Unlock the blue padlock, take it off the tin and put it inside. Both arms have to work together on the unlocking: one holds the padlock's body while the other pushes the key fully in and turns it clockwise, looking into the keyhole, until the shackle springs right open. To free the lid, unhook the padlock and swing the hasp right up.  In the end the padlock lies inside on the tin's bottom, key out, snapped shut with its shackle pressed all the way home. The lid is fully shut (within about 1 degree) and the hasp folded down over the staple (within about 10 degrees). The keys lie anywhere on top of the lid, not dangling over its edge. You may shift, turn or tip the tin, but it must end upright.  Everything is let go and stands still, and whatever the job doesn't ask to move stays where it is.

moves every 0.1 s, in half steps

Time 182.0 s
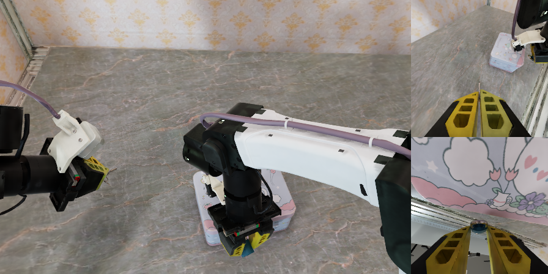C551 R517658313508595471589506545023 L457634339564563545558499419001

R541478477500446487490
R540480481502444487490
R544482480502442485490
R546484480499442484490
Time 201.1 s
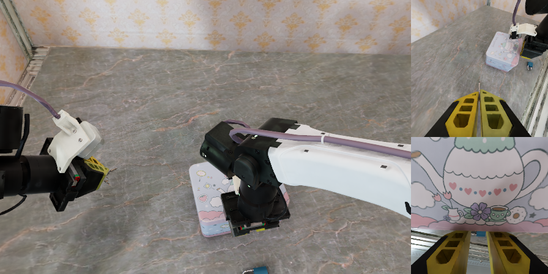C551 R520662324499600500597501522022 L457634339564563545558499419000

R512504484491498492500
R512504486494500494500
R510504491496500495500
R508504493
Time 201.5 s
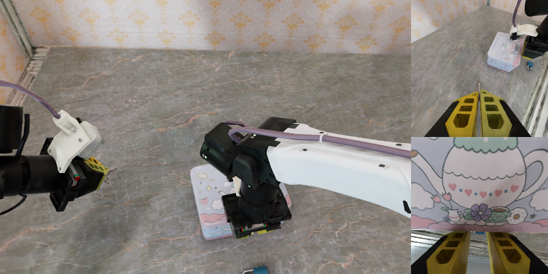C551 R521662322500600497597501523022 L457634339564563545558499419000

R507504496
R506504498
R506504498
R506504498
R506504498
R506504498
R506504498
R506504498
R506504498
R504504499
R504504499
R504504499
R504502501
R504490501
R504478501
R503460503
R498440509
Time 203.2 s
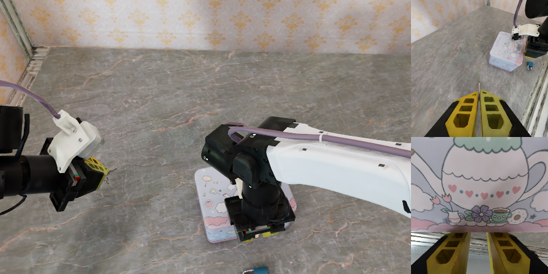C551 R523661320505600494597497523022 L457634339564563545558499419000

R487414525504500505500
R474398539507500510500
R472394552510500512500
R474396558512500513500
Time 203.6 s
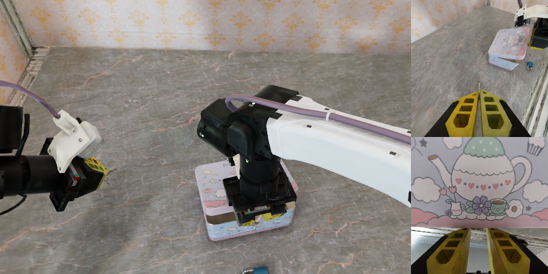C551 R522649324506600493597496522022 L457634339564563545558499419000

R478426544512498511500
R484452530510498512500
R487472519507498510500
R483476520508498512500
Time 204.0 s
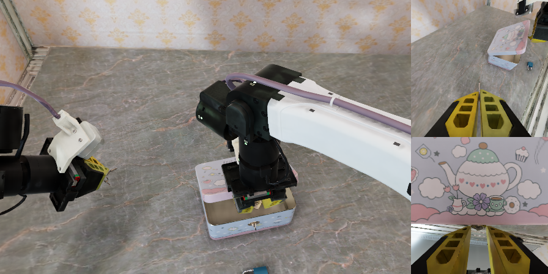C551 R522644326506600494597495523022 L457634339564563545558499419000

R481476520510498512500
R479474521510500514500
R481476520510500512500
R482482516508500512500
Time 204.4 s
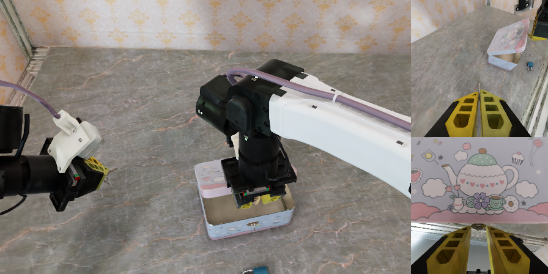C551 R521642328505600495597496522022 L457634339564563545558499419000

R486488510507498508500
R487494506504498507500
R489494505504500507500
R489494505504500507500
R489494505504500507500
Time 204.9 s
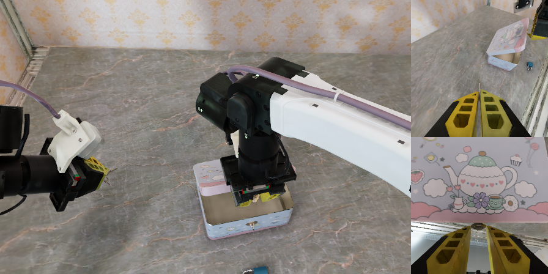C551 R521642328504600496597497523022 L457634339564563545558499419000

R489494505504500507500
R492494502504500505500
R494494500
R498494499
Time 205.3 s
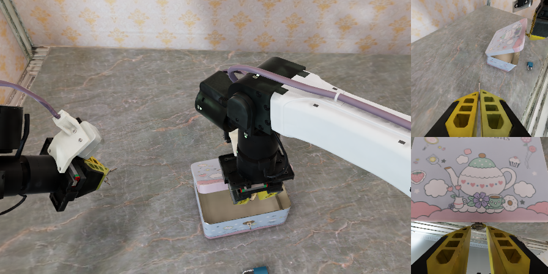C551 R520642329502600498597498523022 L457634339564563545558499419000

R499494498
R501496498
R501498496
hold
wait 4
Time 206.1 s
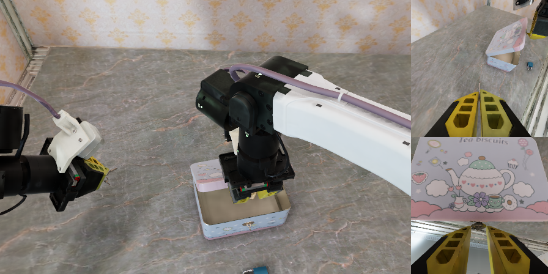C551 R520641329501600499597499523022 L457634339564563545558499419000

R501500498498500499514
R502500499498500499512
R502500499498500499507
R503502497
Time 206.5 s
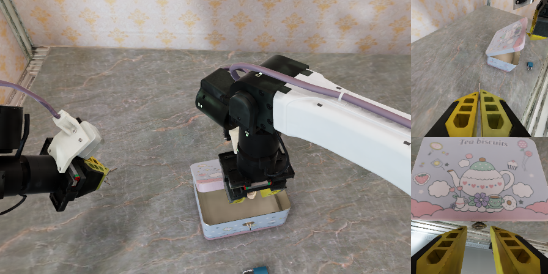C551 R519641330501600499597499523034 L457634339564563545558499419000

R503504495
R503504495
R503504497499500498500
R503504497
R504504499511500501500
R502504501522500504500
R501504504536500508500
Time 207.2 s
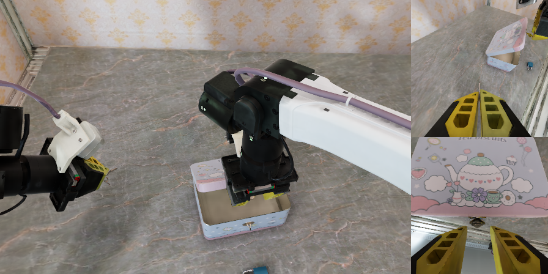C551 R521641328500600502597499524034 L457634339564563545558499419000

R496502514549502510500
R491504524556504512500
R487504533558506514500
R484502538561508515500
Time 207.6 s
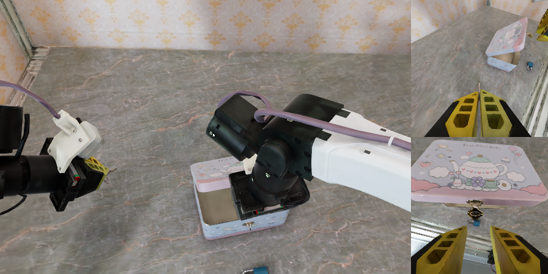C551 R522641325496597522597498526034 L457634339564563545558499419000

R483500541563508516500
R483496541564508518500
R481492541565508520500
R482488543567510520500
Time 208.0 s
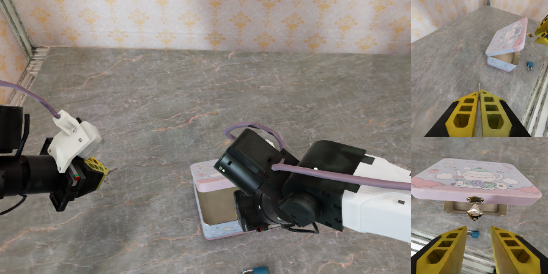C551 R522643326490589545596497527034 L457634339564563545558499419000

R481486541567510521500
R481482541567510521500
R481478541566512524500
R481474539566512526500
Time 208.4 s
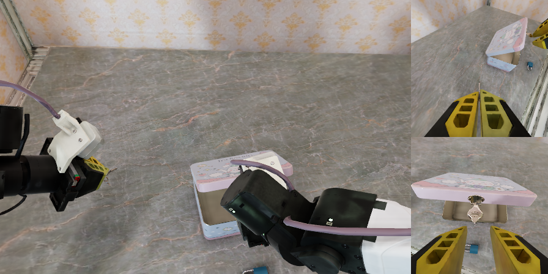C551 R522645327486574565596495527034 L457634339564563545558499419000

R482472537568510525500
R485468534569510527500
R485462534569508527500
R487456531569508527500
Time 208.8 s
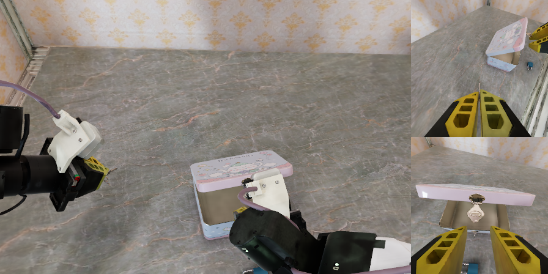C551 R521647328481555582596494526034 L457634339564563545558499419000

R485452527569508529500
R489450524554508525500
R490452522538510522500
R493456517525510520500
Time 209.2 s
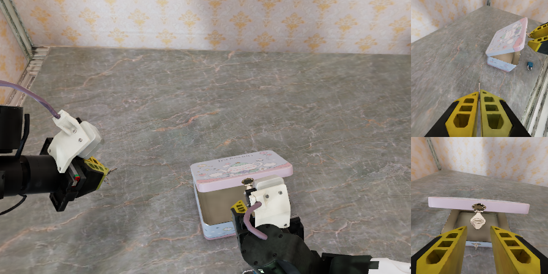C551 R520644330478536591597496525034 L457634339564563545558499419000

R497472511517508514500
R502486508513508509500
R504490505510506505500
R503494503508504506500
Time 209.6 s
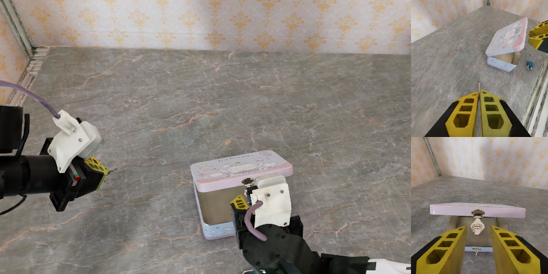C551 R520642331479531593597496523034 L457634339564563545558499419000

R499490502506504506500
R497492503504502507500
R496494501
R498496501
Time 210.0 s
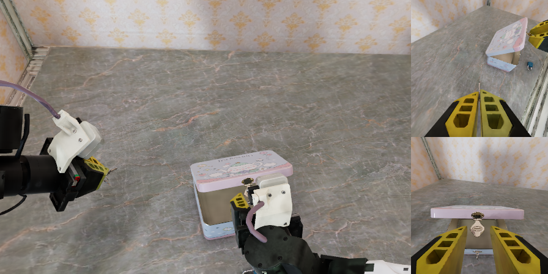C551 R520641332479528594598499522034 L457634339564563545558499419000

hold
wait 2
R499504504
R495506510
R495506510
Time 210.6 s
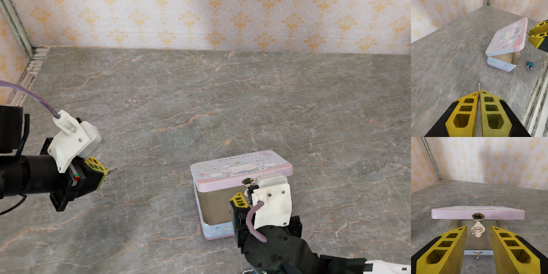C551 R519641332479528594598499522034 L457634339564563545558499419000

R494506508
R495500506
R495500506
R495502504
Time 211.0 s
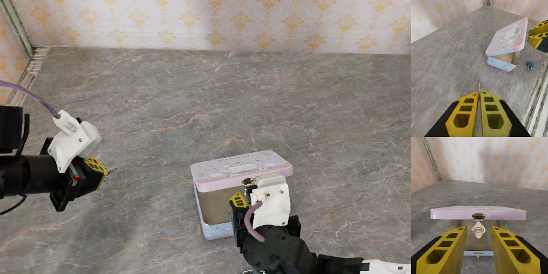C551 R519641332480528594598499522034 L457634339564563545558499419000

R497502503
R497502503
R496500501
R496500501
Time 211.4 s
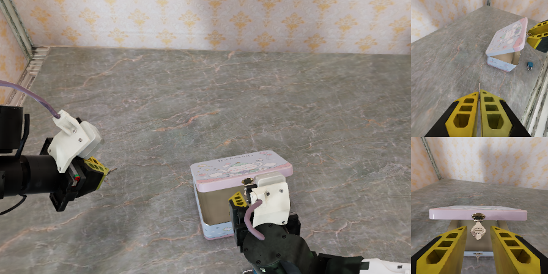C551 R519642333479528594598499522034 L457634339564563545558499419000

hold
hold
hold
hold
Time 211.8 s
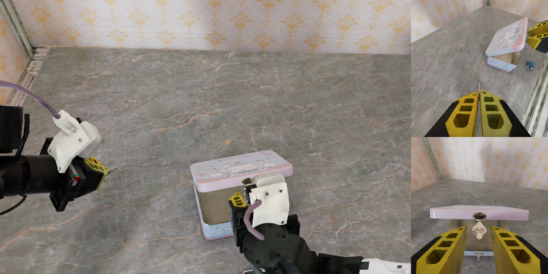C551 R519642332479529593597499523034 L457634339564563545558499419000

R498498501500500500483
R498496501500500500483
R498498501500500500491
R498496501500500500495
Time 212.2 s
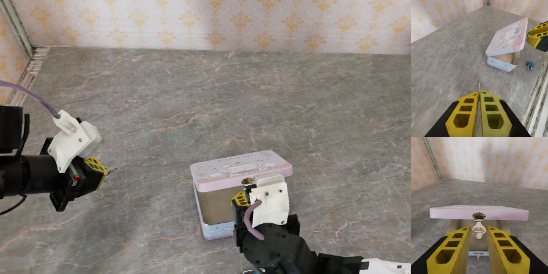C551 R519642332479529593597499523022 L457634339564563545558499419000

R500496500500500500495
R500498500500500500495
R498498501500500500505
R500498500
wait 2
R495476518487500498500
R491454538475500495500
R490444555464500492500
R491454553457498490500
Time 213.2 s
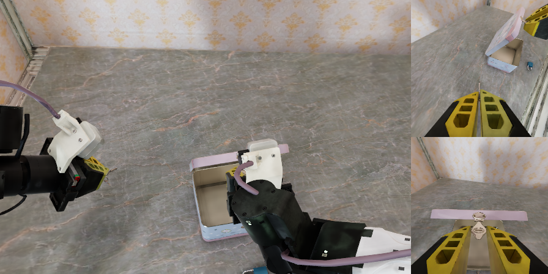C551 R517632341481537591598499521022 L457634339564563545558499419000

R491480547453496489500
R489504539454496487500
R490516530459496487500
R495518510470496492500
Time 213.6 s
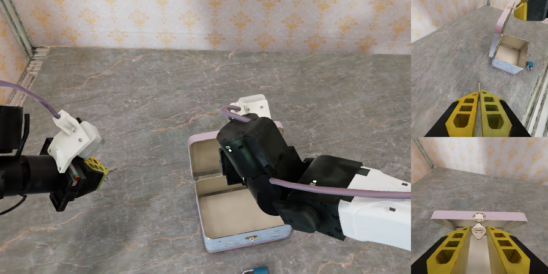C551 R515628350483555582598498522022 L457634339564563545558499419000

R497514509476498497500
R497510511480500498500
R495508518480500498500
R496508516482502497500
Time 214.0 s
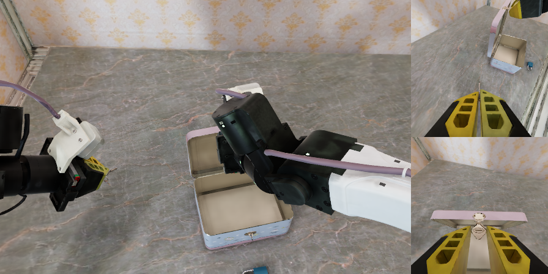C551 R514628353483562576597498523022 L457634339564563545558499419000

R497508511485502498500
R499506511487502498500
R500506513487502498500
R498506513489502497500
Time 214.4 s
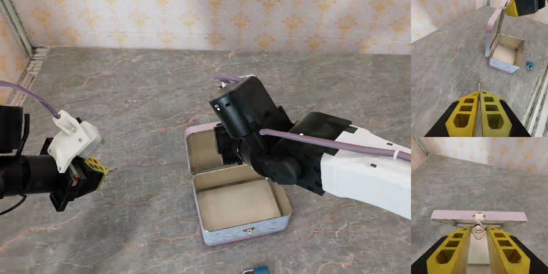C551 R513628355483567572597499524022 L457634339564563545558499419000

R498506509491502498500
R501506504494502500500
R502506499
R502506499
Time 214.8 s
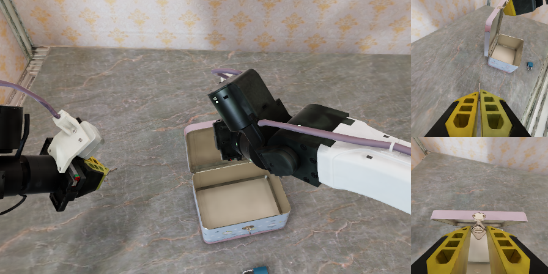C551 R513628356483568571597499524022 L457634339564563545558499419000

R502506499
R502506499
R502506499
R502504499
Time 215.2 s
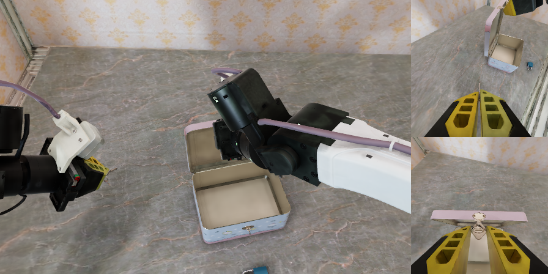C551 R513628356483569571597499524022 L457634339564563545558499419000

R502504499
R500504500
R500504500
R500504500
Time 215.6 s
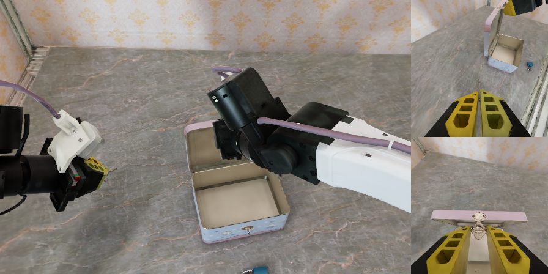C551 R513628356484569571597500523022 L457634339564563545558499419000

R500504500
R500504500
R500504500
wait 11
R501502498499500498514
R501500498499500498506
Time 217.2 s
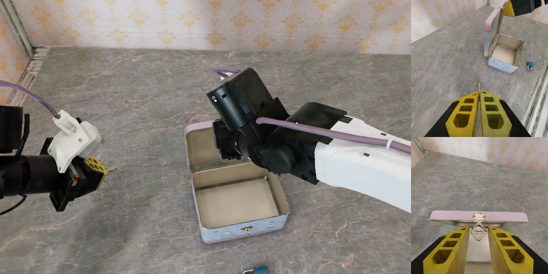C551 R513629357484570570597499523029 L457634339564563545558499419000

R501498498499500498511
R501488498502500501506
R501484498503500503507
R501482498
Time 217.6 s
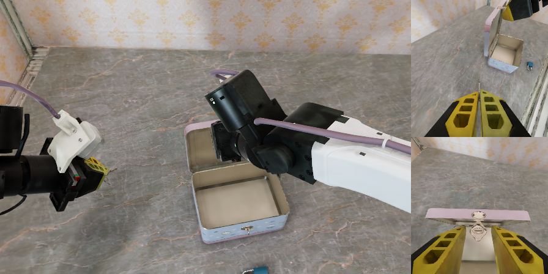C551 R513630356485571569597498523038 L457634339564563545558499419000

R504478484
R508476470
R516474443501500502500
R523474418496502501500
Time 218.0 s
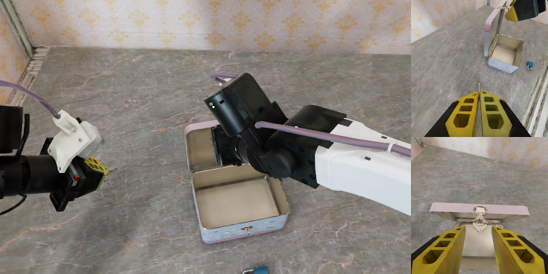C551 R513629352485571568597498524039 L457634339564563545558499419000

R525480430
R530496428489506499500
R536512424484506494500
R536520412479504494500
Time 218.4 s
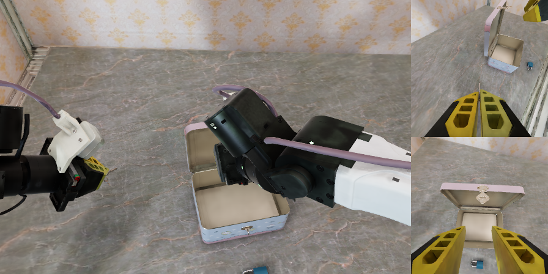C551 R515629342485575564597498525039 L457634339564563545558499419000

R536522405477504494509
R537528403475506495509
R537534403474506495505
R535540402469506495510
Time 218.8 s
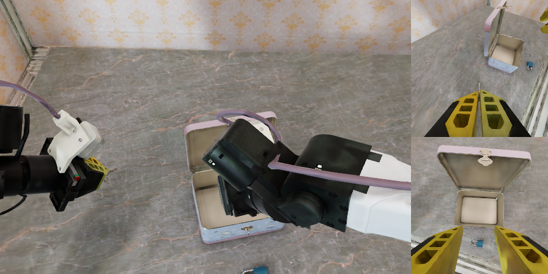C551 R518633328488582555597497525050 L457634339564563545558499419000

R535542402469506495509
R533542402467504495500
R533550402469504495509
R534554406470506497509
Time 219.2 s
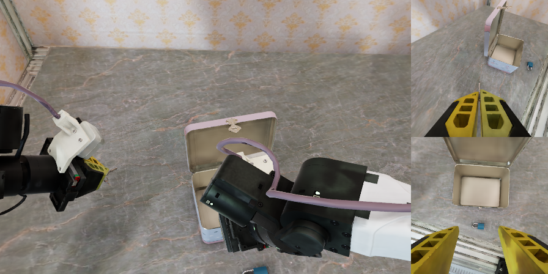C551 R520639316491590544597497525063 L457634339564563545558499419000

R531552415472506496500
R528562435479506498500
R521572454485506500500
R517576466490504503500
